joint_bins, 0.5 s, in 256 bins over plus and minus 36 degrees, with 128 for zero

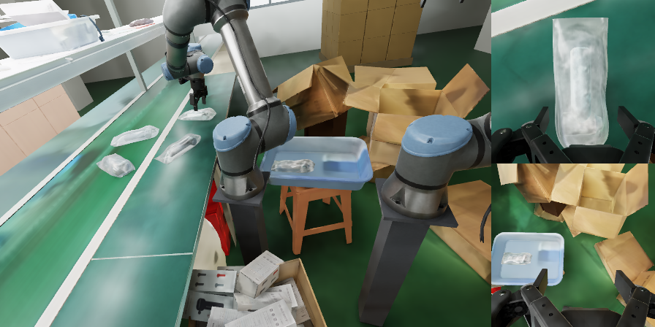R joints -72 -53 -112 -76 82 15, 371 -306 435, 50 2 -87, 1 -100 -1, 87. L joints -45 -121 -95 -47 97 -41, 544 651 63, 1 18 -98, 100 -7 -1, 88. Camera -568 -6 543, 75 30 -58, 27 -95 -14

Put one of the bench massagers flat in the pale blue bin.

128 128 128 128 128 128 255 129 118 126 140 128 129 255
